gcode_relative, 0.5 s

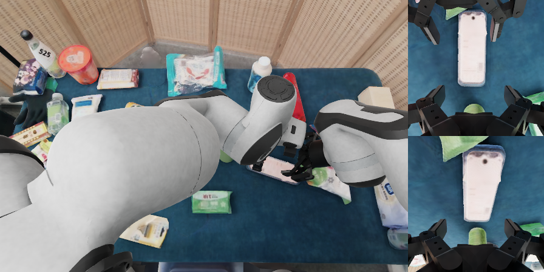R 387 -251 97, 10 51 -85, -98 21 1, 85. L 393 -167 129, -4 -13 -99, -96 27 1, 85. Camera 146 -6 839, 38 2 -92, 5 -100 0

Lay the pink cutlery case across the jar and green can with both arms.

T1 G91 G1 X-3.1 Y-10.5 Z-7.0 A-2.5 B0.1 C-1.5 S85.0
T2 G91 G1 X-0.3 Y-0.8 Z-19.4 A0.0 B0.0 C0.0 S85.0
